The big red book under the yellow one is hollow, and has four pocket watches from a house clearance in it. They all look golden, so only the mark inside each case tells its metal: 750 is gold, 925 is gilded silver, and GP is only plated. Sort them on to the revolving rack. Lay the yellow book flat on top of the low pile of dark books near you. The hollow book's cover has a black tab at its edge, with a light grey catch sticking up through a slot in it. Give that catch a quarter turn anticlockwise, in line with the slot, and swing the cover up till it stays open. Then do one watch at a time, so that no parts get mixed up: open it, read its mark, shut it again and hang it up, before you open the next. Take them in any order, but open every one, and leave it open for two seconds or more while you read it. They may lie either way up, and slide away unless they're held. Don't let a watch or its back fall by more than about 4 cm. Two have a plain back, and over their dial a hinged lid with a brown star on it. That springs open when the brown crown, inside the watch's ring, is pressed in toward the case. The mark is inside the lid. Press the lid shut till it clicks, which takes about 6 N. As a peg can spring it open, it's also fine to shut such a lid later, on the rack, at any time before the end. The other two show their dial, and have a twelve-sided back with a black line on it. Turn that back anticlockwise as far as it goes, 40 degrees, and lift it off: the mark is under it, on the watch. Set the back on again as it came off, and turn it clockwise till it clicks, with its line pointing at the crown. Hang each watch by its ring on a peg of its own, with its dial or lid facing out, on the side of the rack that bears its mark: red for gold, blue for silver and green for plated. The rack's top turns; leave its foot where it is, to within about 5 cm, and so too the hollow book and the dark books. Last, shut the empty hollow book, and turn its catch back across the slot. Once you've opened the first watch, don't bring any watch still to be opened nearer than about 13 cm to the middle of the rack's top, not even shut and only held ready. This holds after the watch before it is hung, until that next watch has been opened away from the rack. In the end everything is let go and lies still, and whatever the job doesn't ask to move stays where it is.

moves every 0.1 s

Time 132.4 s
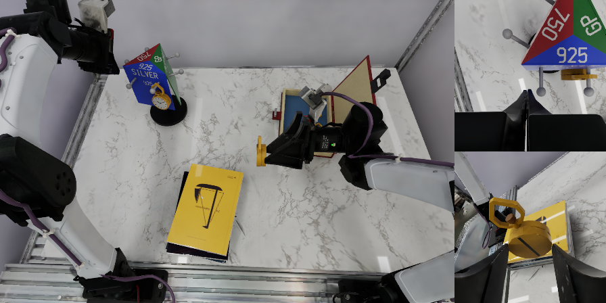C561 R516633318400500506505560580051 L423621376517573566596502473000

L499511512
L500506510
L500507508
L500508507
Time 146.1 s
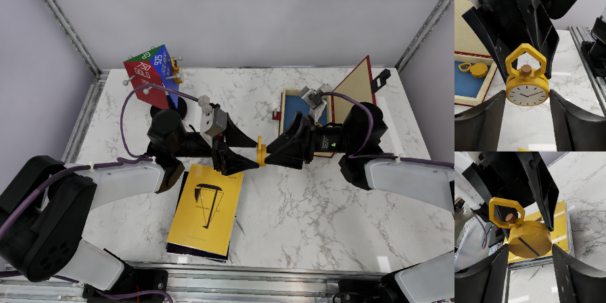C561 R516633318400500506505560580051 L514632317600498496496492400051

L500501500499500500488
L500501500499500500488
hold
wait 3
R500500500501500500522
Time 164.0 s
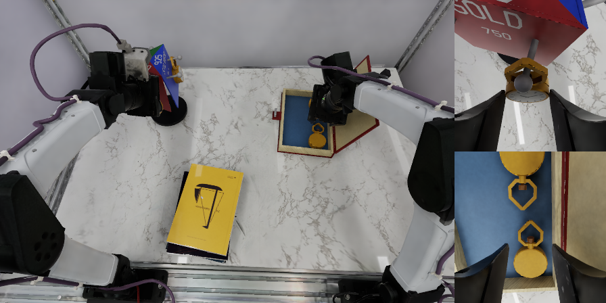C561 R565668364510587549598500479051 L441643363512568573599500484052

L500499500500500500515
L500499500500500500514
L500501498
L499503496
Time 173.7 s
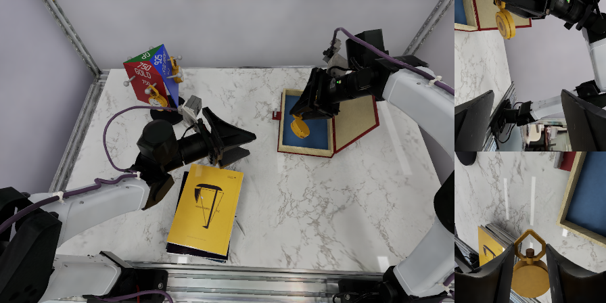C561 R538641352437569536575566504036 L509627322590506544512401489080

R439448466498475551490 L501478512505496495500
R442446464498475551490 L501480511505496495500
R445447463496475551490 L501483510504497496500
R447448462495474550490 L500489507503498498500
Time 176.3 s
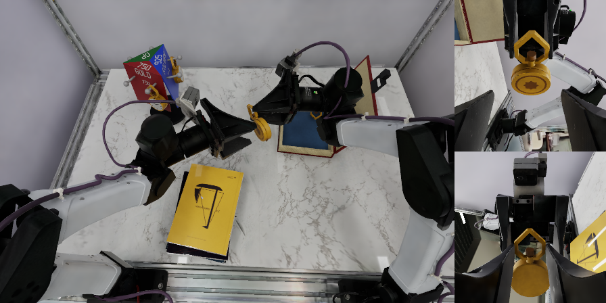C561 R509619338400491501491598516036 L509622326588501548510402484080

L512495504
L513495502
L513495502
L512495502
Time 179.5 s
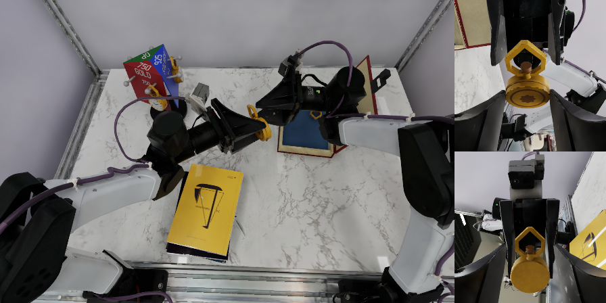C561 R512619340400491503492598516056 L515622328588500547509402483051

R530497534503506497500
R511506543508516492500 L473508497484490505490
R494515551512524487500 L447517494468481510490
R490523555514528478500 L428524491459474512490
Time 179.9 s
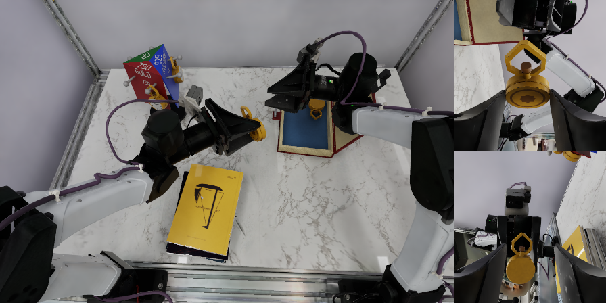C561 R518622353402497520502598521056 L508620328584508554513401495051

R496525555514528471500 L420532489457471513490
R510524546511526464500 L425553490456472514490
R522522538507523460500 L430572490452474514490
R537516527502521457500 L429573487451474514490
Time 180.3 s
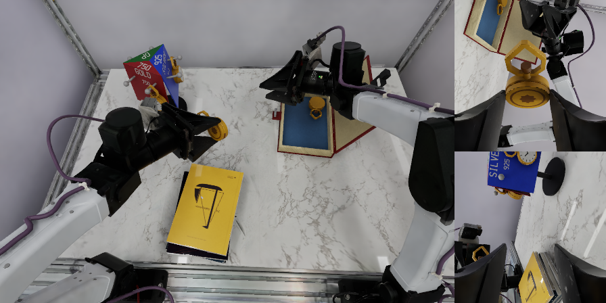C561 R520635368415527545539590520056 L487624328565534568518406530051

R548507519499519456500 L428563482453474513490
R556504512496517456500 L428550478454474513490
R560504505492516456500 L429539477456475512490
R561508503490516457500 L429537475457476513490
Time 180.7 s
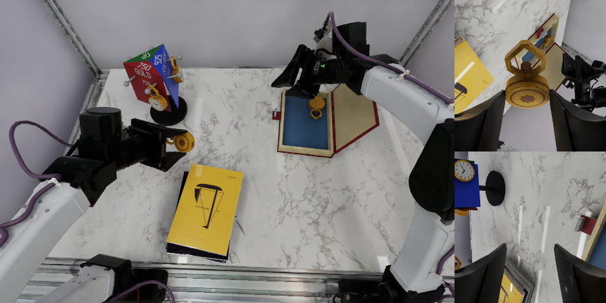C561 R532639374441560555574567507056 L465636328540566564514427567051

R560515502489516457500 L429542471455476513490
R556530505489516457500 L430545467453476512490
R555543507487516456500 L431542464453477512490
R553549511489515456495 L432537464454476511490
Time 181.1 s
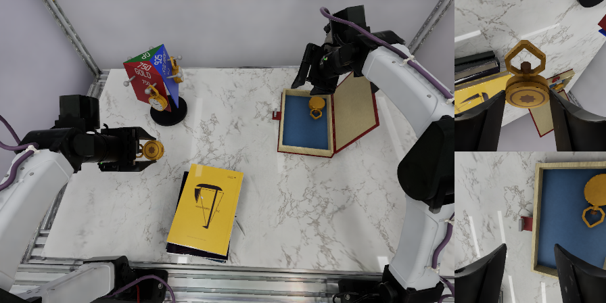C561 R549646377479582554594532488056 L443645326516589542498458591051

R549545515492513457495 L433533463455475511490
R545542514497510468500 L444536463457477508490
R544538514501507480500 L455539463459478506490
R535529506502505491500 L473551466471487503490
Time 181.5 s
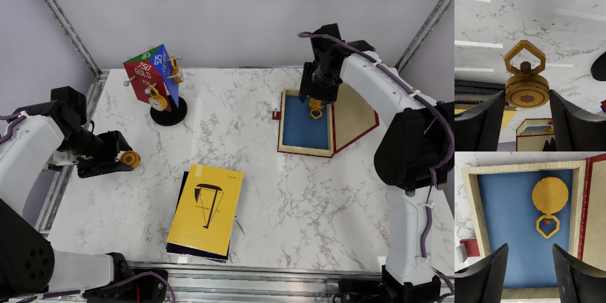C561 R560664379509588546598500480052 L426656323502599511479490597051

R524524504503502498500 L486560470481495502490
R514508507505502501500 L495561473490499501490
R503493511508500502500 L499563476492500500490
R497483514509500502500 L497548486496500500490
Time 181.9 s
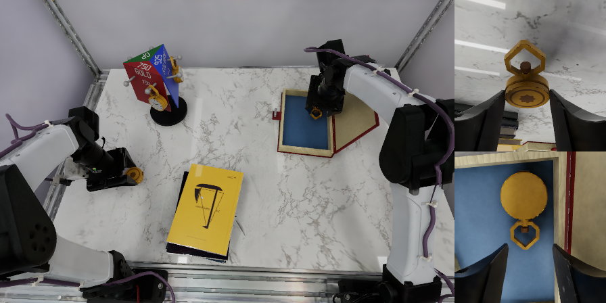C561 R567672377513589543597497478052 L424672319501600502477498597051

R496481513508500502500 L495533495498500500490
R497481510507500502500 L496519495
R497482509507500502500 L498514489496500500490
R497482508506500502500 L500512482493501499490
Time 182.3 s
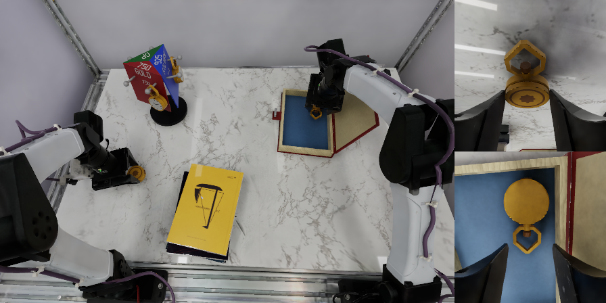C561 R567672379512588545597498478052 L423677324499600508476492597051

R498483506505500502500 L501511478492501499490
R498485504504500501500 L502511475491501498490
R498490502 L502510475491501498490
R499496501 L503510474490500498490
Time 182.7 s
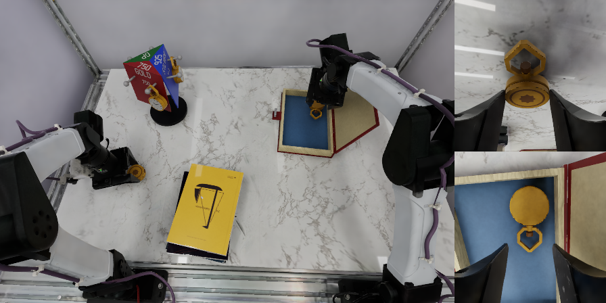C561 R566667380511586550597500477052 L423677324499600508477491597051

R499502499 L503510474490500498490
R499505498 L503509475491500498490
R499505498 L502506480492500499490
R499505498 L501503486495500499490
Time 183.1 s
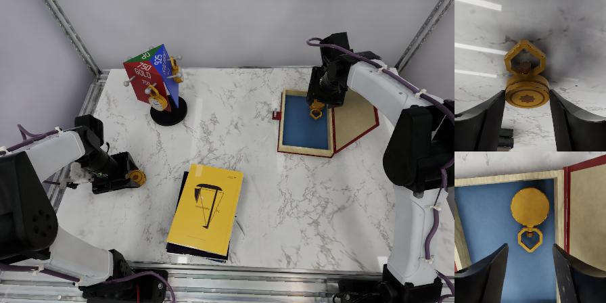C561 R566666380511586550597500477052 L423679321500600505476495597051

R499505498 L502502490496501499490
R499505498 L502502491496501499490
R499505498 L502502491496501500490
R499505498 L502501493
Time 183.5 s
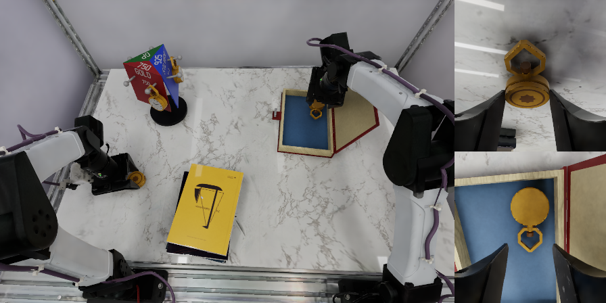C561 R566667380511586550597500477052 L423679320500600503477497597051

R500504498 L501501495
R499504499 L501501496
R499503499 L501501498
R500503499
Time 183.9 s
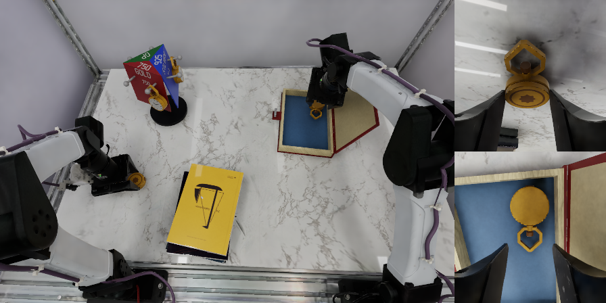C561 R566667380511586550597500478052 L423679319500600501477499597051

R500503499
R500503499
R500503499
R500502500
R500502500
R500502500
R500502500
R500502500
R500502500 L499501500500499500517
R500502500 L499501500500499500517
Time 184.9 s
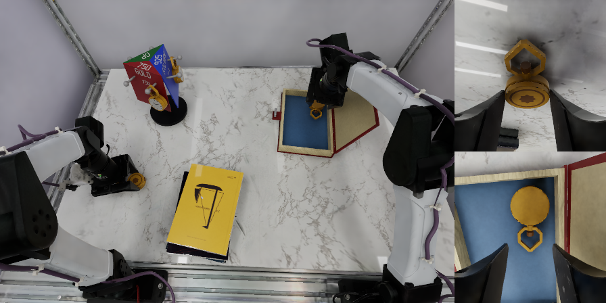C561 R566667380511586550597500478052 L423680318500600499477501597059

R500502500 L499501500500499500515
R500502500 L500497507503499499500
L500497508504499500500
L500497508504499500500
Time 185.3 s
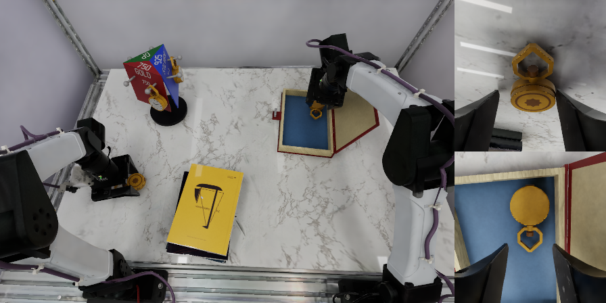C561 R566668380511586549597500478052 L423680317500600498477502597067

L500497508504499500500
L499476508504500500500
R500498501 L499456509504500500500
R500498501 L500447509504503500500
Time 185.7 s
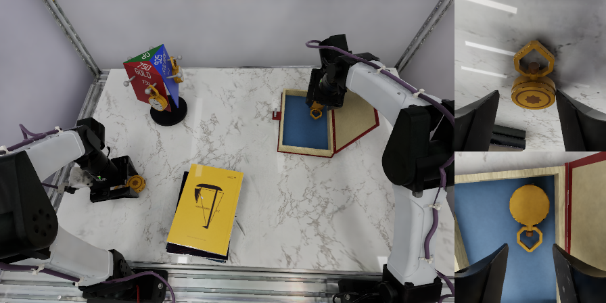C561 R566668380512587549597500478052 L423679315500600494477506597067

R500498501 L500441516507506500500
R500498501 L501456518508520499500
R500498501 L503472516507533499500
R500498501 L503482515507542498505
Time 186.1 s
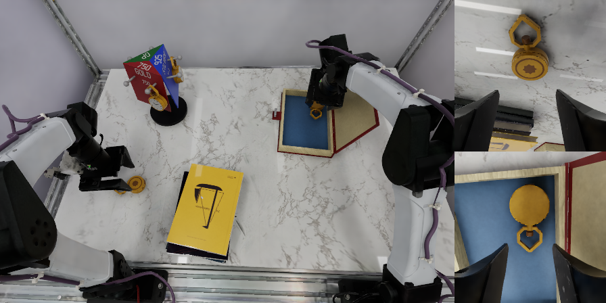C561 R566668380511587549597500478052 L424667316499600495494505600068

R500498501 L501485516507546498505
R500498501 L499486517507547498506
R500498501 L498485519508548498500
L498485519508549498505
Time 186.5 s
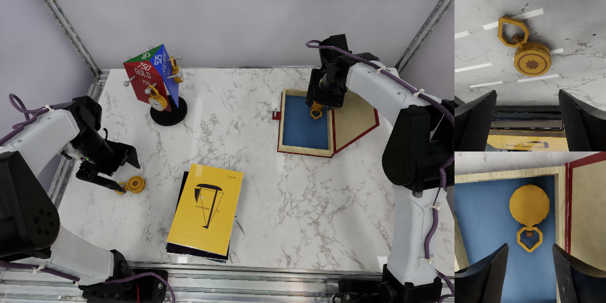C561 R566668380511587549597500478052 L424666316499600494537506593074

R500498501 L498486520508549498500
R500498501 L498487520508549498500
L498488520509548498500
L498489520509548498505
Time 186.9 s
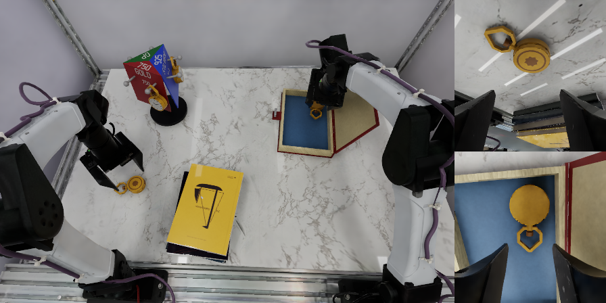C561 R566668380511587549597500478052 L424666316499600493574506567077

L497490521509548497505
L495493525510543498505
L492497529512537498500
L494510523510525498500
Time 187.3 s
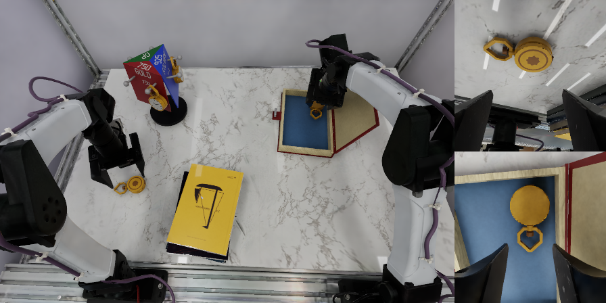C561 R566668380511586549597500478052 L424666316499600492593504537082

L497522518509515498500
L499520517508508498500
L501514516508504498500
L500503522510502498500
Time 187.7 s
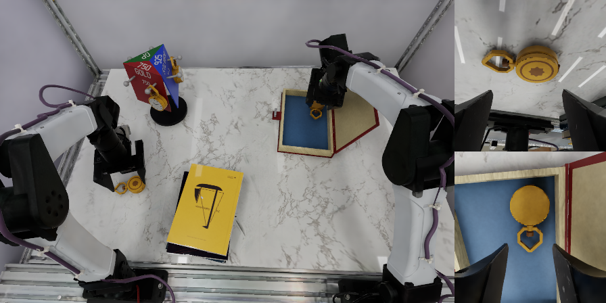C561 R566668380511586549597500478052 L423672314499599490597504526082

L501498524511501498500
L501498521510501498500
L501497520510501498500
L501497519509500498500
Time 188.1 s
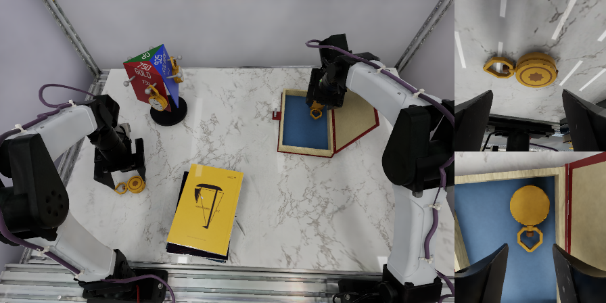C561 R566668380511586549597500478052 L422672316498600493597503525082

L501497515508500498500
L502496511506500498500
L502495508504500499500
L501495504
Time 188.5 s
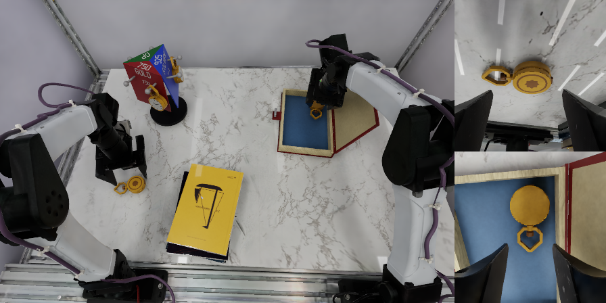C561 R566668380511586549597500478052 L423673320500600498597501524082

L500495502
L500495502
L499495502
L499497502
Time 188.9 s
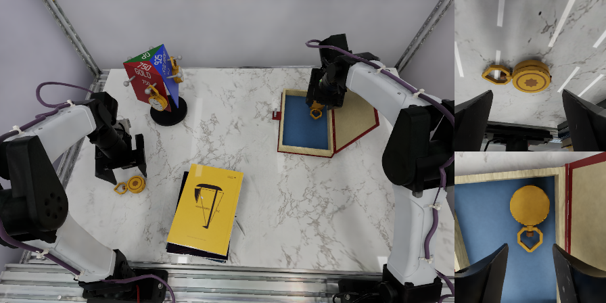C561 R566668380511586549597500478052 L423672320500600499597500524082

hold
hold
hold
L500501498
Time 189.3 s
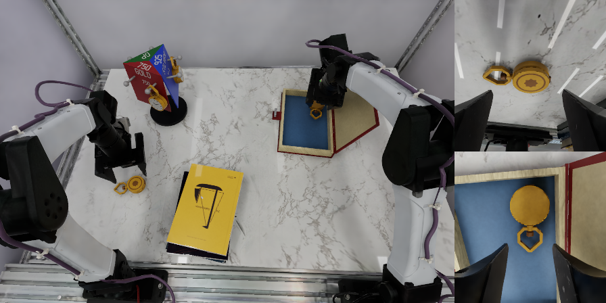C561 R566668380511586549597500478052 L423671321500600500597500524082

L500501498
L500501498
L500501498
L500501498
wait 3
L500501496
L501501493500502500500
L502501490
L502501488499503500500
L502502487499503500500
L502503489499503500500
L502504489498503500500
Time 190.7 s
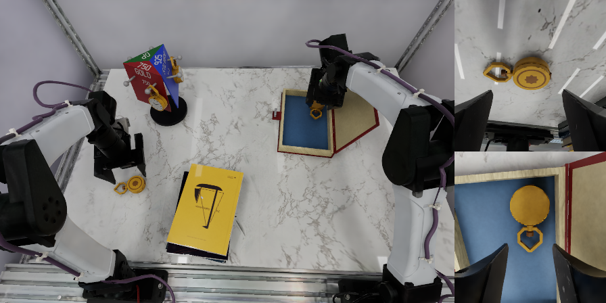C561 R566668380511586549597500478052 L423671320500600501597500524082

L502504491
L502504491
L502504491
L502503493
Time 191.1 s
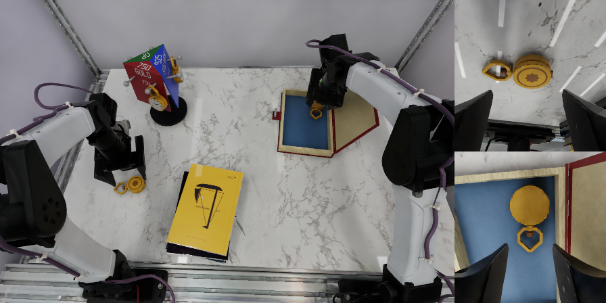C561 R566668380511586549597500478052 L423671318500600499597500522083

L501501497
hold
hold
hold
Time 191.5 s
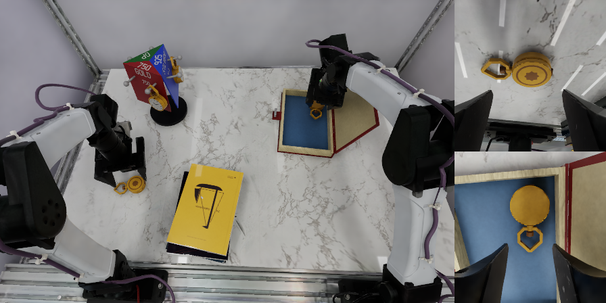C561 R566668380511586549597500478052 L423671317500600499598500521083

hold
L500508501
L500513502
L499517503501499500500
L499514505
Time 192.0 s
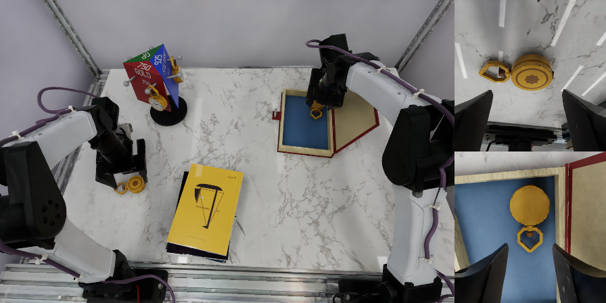C561 R566668380511586549597500478052 L423673317500600500598500521083

L499514505
L499515504
L499517502
L500517501
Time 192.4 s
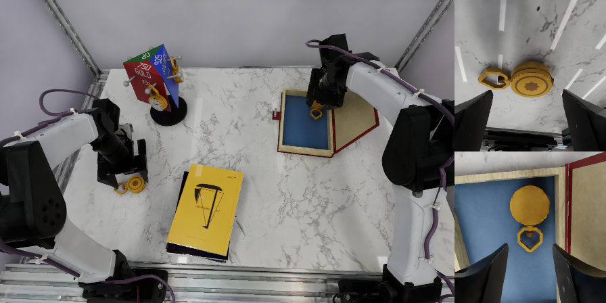C561 R566668380511586549597500478052 L423675318499600502598500521083

L500517500
L500516499
L500514499
L500513499
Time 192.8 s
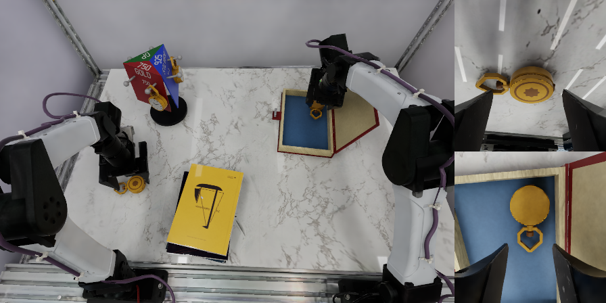C561 R566668380511586549597500478052 L423678318499600502598500521083

L500511500
L500510500
L500510499497499499500
L500509499497499499500
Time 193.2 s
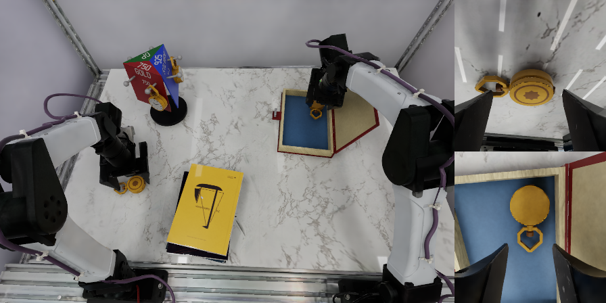C561 R566668380511586549597500478052 L423679318499600501598500521083

L500508499497499499500
L499504500
hold
hold
L499500502
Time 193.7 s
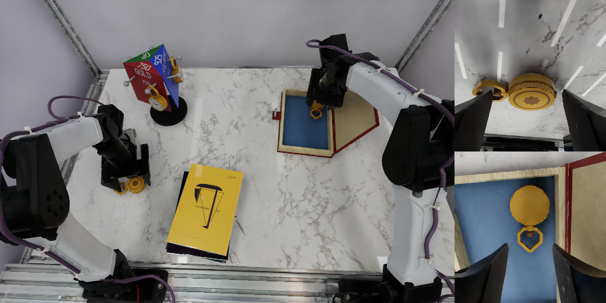C561 R566668380511586549597500478052 L423680317500600499598500521083

L499500502501499500471
L499500502501499500471
L499500501500499500479
L499500501500499500489
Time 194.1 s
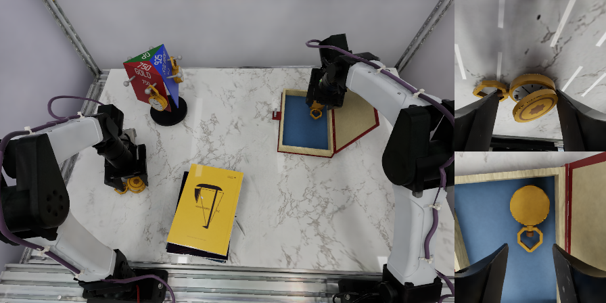C561 R566668380511586549597500478052 L424680317500600499598500521066

L499500501500499500489
L499499501500499500489
L501497501501499497514
L503495502502499494505
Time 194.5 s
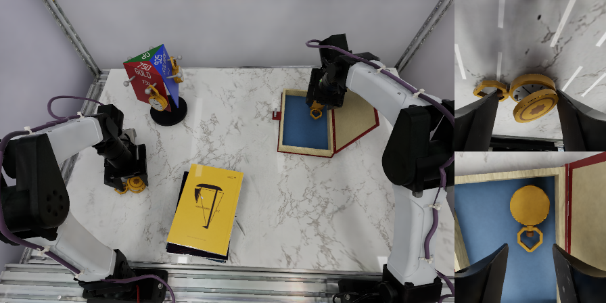C561 R566668380511586549597500478052 L423680317501600499598500522071

L503495502502500495520
L504496502501500495512
L505496502501501496512
L503497501501501497500
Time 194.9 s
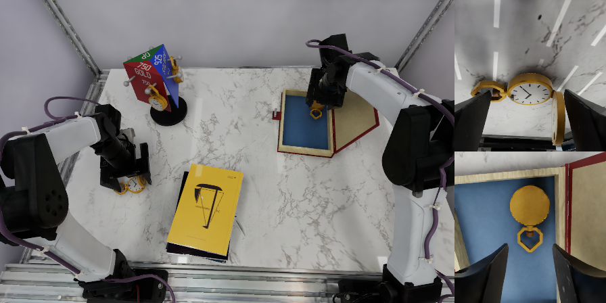C561 R566668380511586549597500478052 L424680317503600500597497523087

L502497501
L502497501
L502497501
L502497501
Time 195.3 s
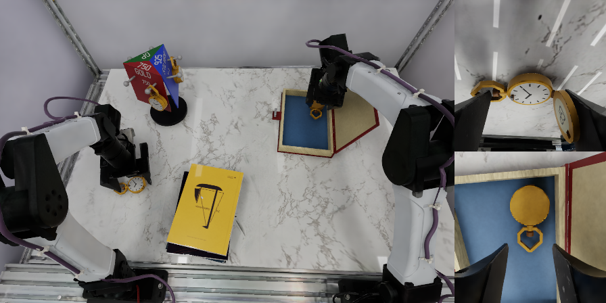C561 R566668380511586549597500478052 L424680317503600500597497523087

L502497501
L502497501
L502497501
L502497501
L502497501
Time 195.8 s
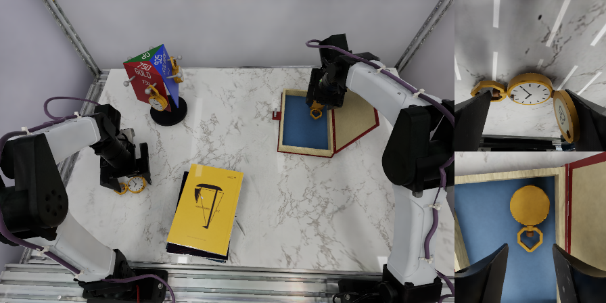C561 R566668380511586549597500478052 L424680317503600500597497523087

L502497501
L502497501
L502497501
L502497501
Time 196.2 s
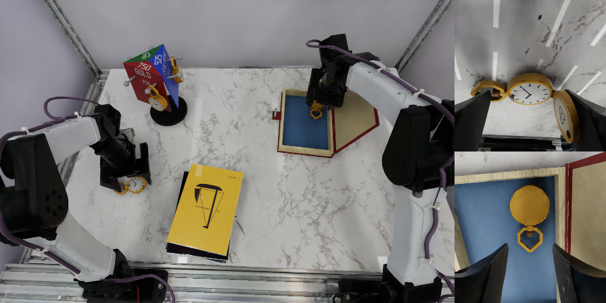C561 R566668380511586549597500478052 L424680317503600500597497523087

L502497501
L502497501
L502497501
L502497501
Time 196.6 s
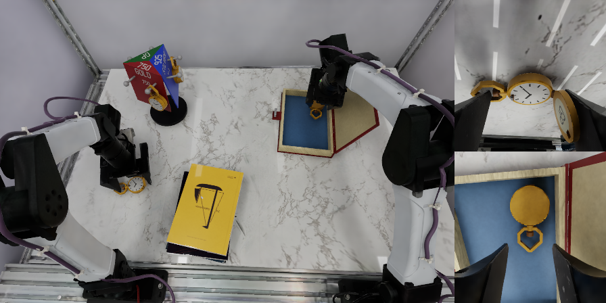C561 R566668380511586549597500478052 L424680317503600500597497523087

L502497501
L502497501
L502497501
L502497501
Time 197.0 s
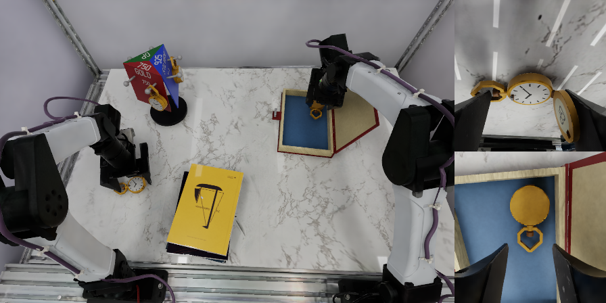C561 R566668380511586549597500478052 L424680317503600500597497523087

L502497501
L502497501
L502497501
L502497501
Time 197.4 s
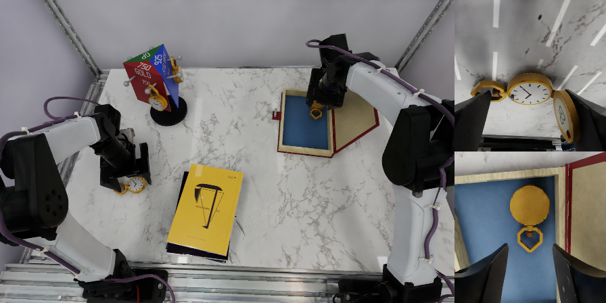C561 R566668380511586549597500478052 L424680317503600500597497523087

L503499503503498493500
L504501504505496489500
L504497502505496483500
L505494499505499479500
